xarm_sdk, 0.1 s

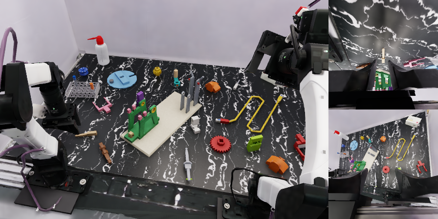R 238 -266 330, 83 18 -52, 2 -95 -30, 89. L 184 328 53, -1 1 -100, 95 31 -1, 37. Camera -351 -97 716, 71 13 -69, 18 -98 0
right.set_servo_cartesian([237.6, -266.5, 330.2, -149.7, -53.0, -23.7])
right.set_gripper_position(847)
left.set_servo_cartesian([184.2, 327.7, 53.2, -179.7, -0.4, 108.3])
left.set_gripper_position(354)

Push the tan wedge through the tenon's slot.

right.set_servo_cartesian([237.6, -266.4, 330.5, -149.7, -53.0, -23.7])
left.set_servo_cartesian([186.8, 328.4, 52.1, -180.0, 0.1, 108.2])
